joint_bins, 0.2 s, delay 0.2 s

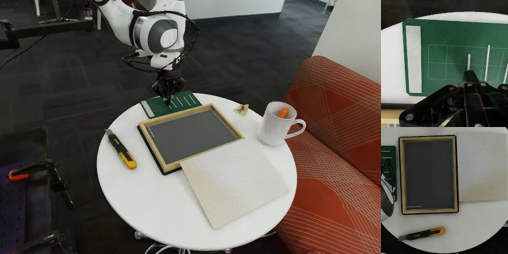R joints 16 44 9 -101 -13 144 116, 595 264 27, -1 -1 -100, 100 9 -2, 1. Camera 326 -390 551, 37 64 -67, 90 -43 9

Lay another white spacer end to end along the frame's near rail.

120 125 128 124 132 120 119 0
